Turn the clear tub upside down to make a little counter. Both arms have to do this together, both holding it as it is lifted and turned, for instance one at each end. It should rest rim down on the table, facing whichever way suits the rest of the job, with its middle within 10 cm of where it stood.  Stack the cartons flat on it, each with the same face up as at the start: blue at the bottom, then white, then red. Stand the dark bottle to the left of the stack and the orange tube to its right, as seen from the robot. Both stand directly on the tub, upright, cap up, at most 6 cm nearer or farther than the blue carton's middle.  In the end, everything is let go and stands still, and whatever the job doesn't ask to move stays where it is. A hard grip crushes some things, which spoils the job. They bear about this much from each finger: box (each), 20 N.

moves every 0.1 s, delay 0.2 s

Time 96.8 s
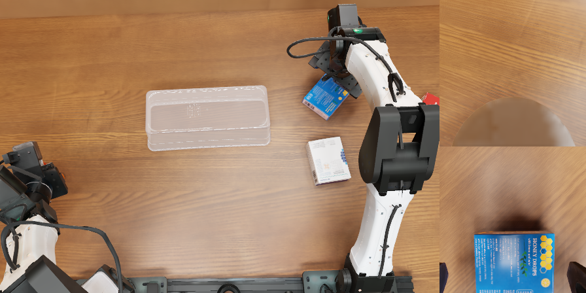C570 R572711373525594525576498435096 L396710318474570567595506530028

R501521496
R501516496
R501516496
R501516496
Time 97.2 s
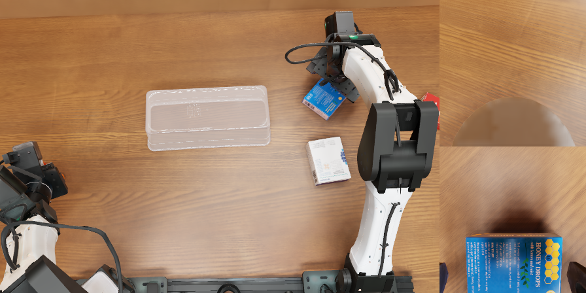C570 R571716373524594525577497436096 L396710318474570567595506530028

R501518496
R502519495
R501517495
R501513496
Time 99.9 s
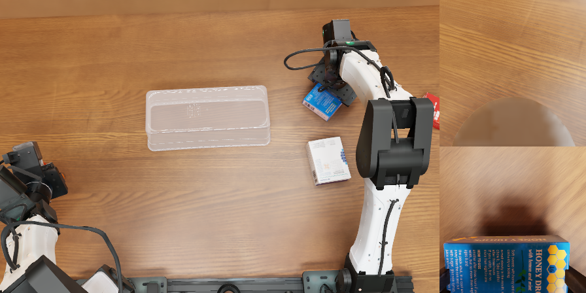C570 R572722370524595520577494437078 L396710318474570567595506530028

R489412512508490500500
R490421515511491501508
R482429513512490501500
R473439504508489501500
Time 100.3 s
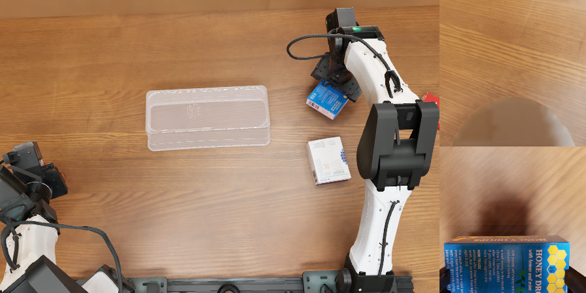C570 R571708369523596518580492441077 L396710318474570567595506530028

R461448498506488501500
R453449499508487501500
R451450498508487501500
R466455500508491501500
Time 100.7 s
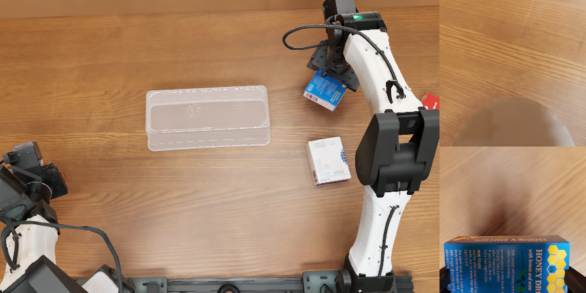C570 R565701368521596520585492448077 L396710318474570567595506530028

R467460499508491502500
R464462497508490502500
R456462494507488501500
R463464495507490502500
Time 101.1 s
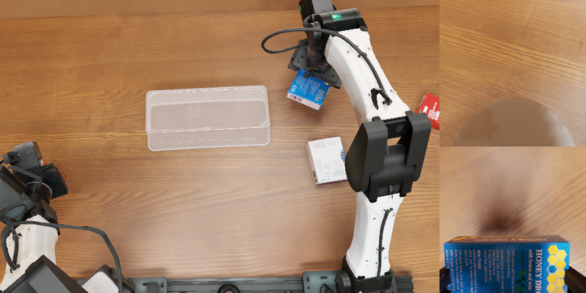C570 R554696366519596522590492457077 L396710318474570567595506530028

R463465496507490502500
R462466495507490502500
R458465494507489502500
R465467495507491502500
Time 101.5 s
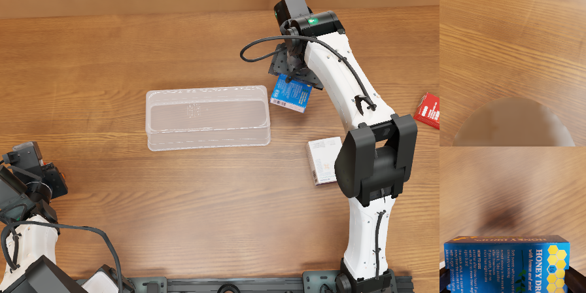C570 R543695363516596524594492467077 L396710318474570567595506530028

R464469495507491502500
R462471495507490502500
R456471494506489502500
R464474494506491502500
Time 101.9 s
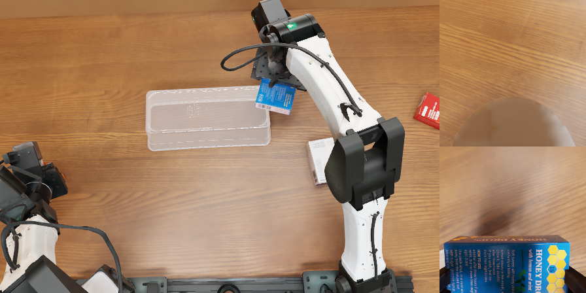C570 R531693360513595527597493477077 L396710318474570567595506530028

R464479495505491502500
R463484494503491501500
R456484494503490502500
R464489495503492501500
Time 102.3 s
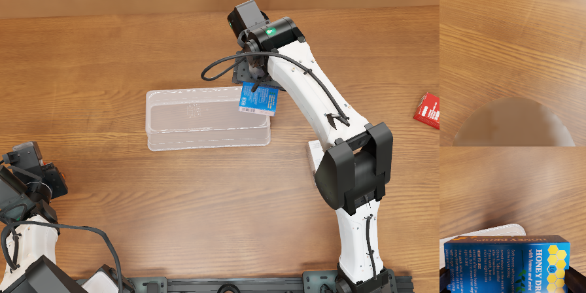C570 R521690358510595530599494485077 L396710318474570567595506530028

R464493493502492501500
R462493493501492500500
R456491492502491501500
R464491493502493501500
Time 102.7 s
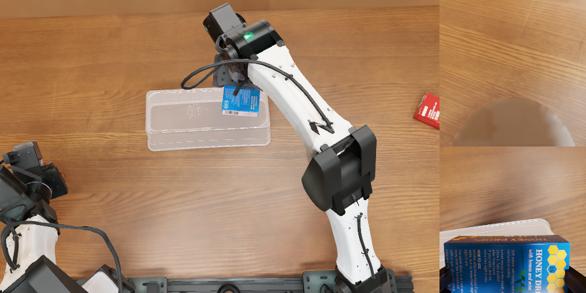C570 R509689356507595531600495494077 L396710318474570567595506530028

R465493492502494501500
R466493494502495501500
R466494494502495501500
R474502494502496501500
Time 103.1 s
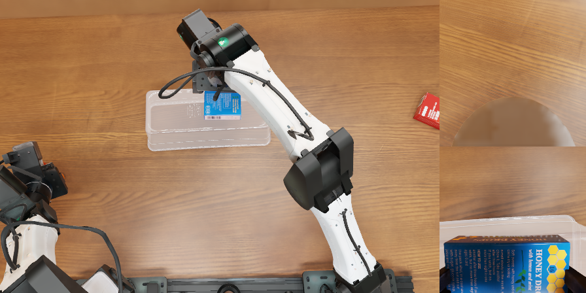C570 R499689353504595532600495502077 L396710318474570567595506530028

R485507496502498501500
R494506498
R499502497
R498496499503501502500
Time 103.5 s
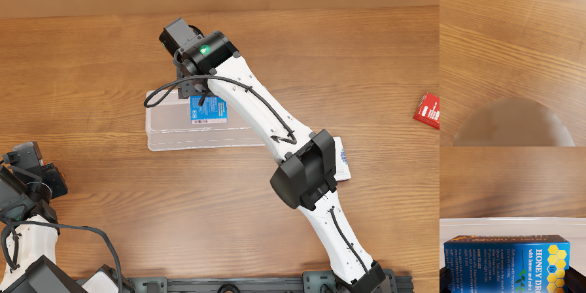C570 R492693352503595532600495507077 L396710318474570567595506530028

R498494498503501502500
R499489497503500502500
R499492497
R499495497
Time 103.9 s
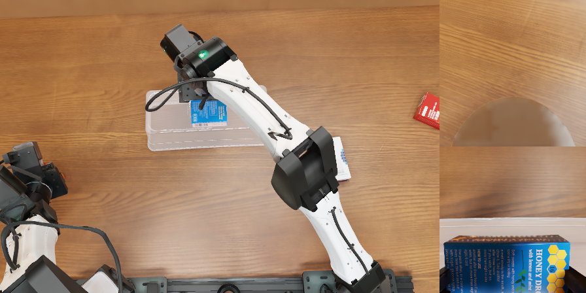C570 R492697352503595532600495507077 L396710318474570567595506530028

R500498497
R500499497
R499499497
R499499496
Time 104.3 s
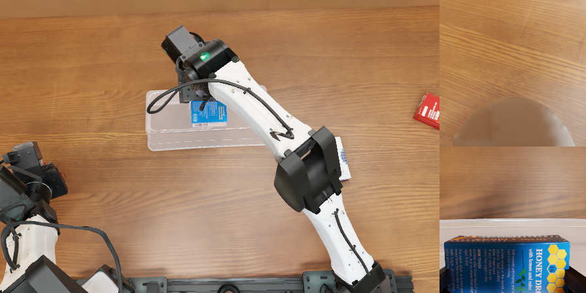C570 R492697352502594533600496507077 L396710318474570567595506530028

R499499496
R499499496
R499499497
R499499497
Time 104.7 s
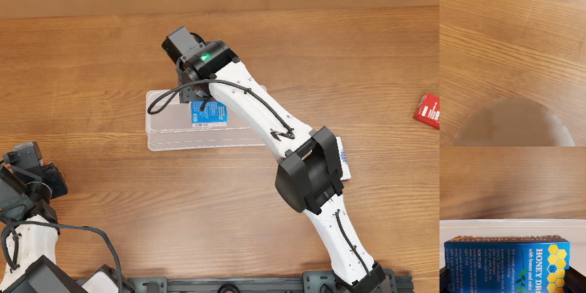C570 R492697352502594533600496507077 L396710318474570567595506530028

R499499497
R499499497
R499499497500501500519
R499499496500500500519
R499498497500500500510
R498496498
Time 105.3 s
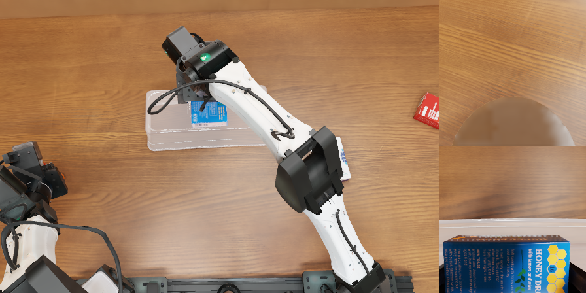C570 R492698352502594533600496507091 L396710318474570567595506530028

R498494499
R498494499
R498494499
R498494499
R499485500
R499476501
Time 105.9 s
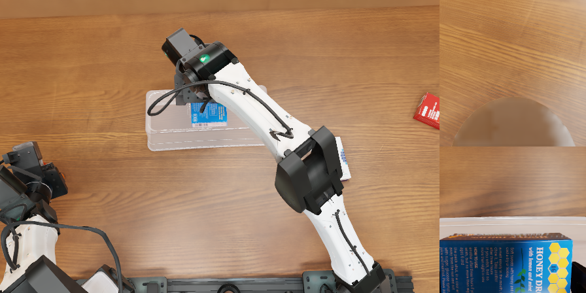C570 R492699351502595532600495507096 L396710318474570567595506530028

R498467503
R497468505
R498478504
R498485503501500500500
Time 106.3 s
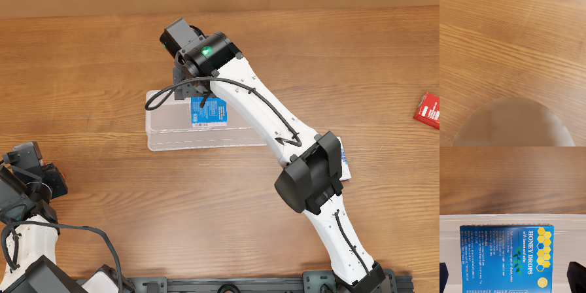C570 R493688351501594534600496507096 L396710318474570567595506530028

R497497504
R498503503
R499508502
R500513502
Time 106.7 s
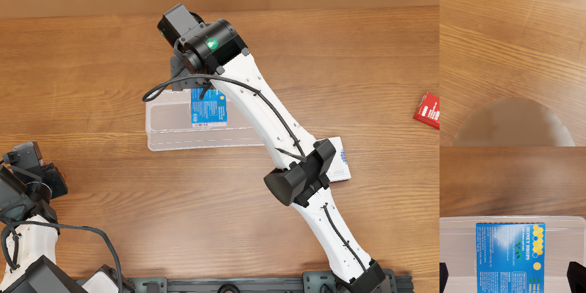C570 R492679351499593536600498507096 L396710318474570567595506530028

R501513502498500498500
R500512502
R501509501
R501505501
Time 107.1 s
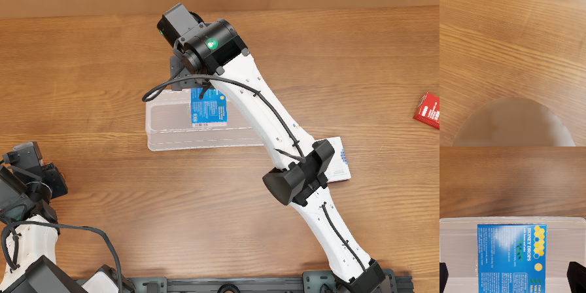C570 R492680351499593536600498507096 L396710318474570567595506530028

hold
hold
hold
hold
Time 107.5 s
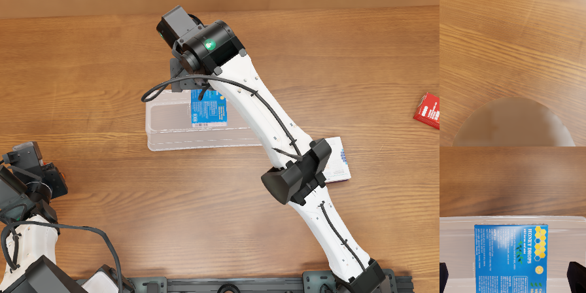C570 R492682351500594535600497507096 L396710318474570567595506530028

hold
R513502496
R514503495
R528497483
R536483484504499503500
R534479487504499503500
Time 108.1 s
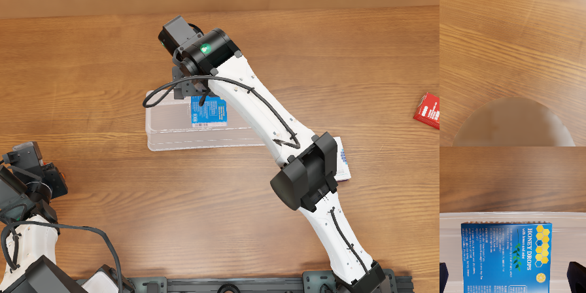C570 R493689350503595532600495507096 L396710318474570567595506530028

R536481487503498503500
R535490485503497503500
R541496481501497503500
R532492484501497503500
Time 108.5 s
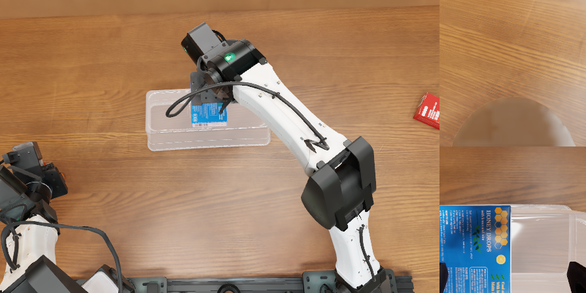C570 R504688346502594534600495507096 L396710318474570567595506530028

R531490485502497504500
R532493483503496504500
R539496480503496504500
R530493485503496504500
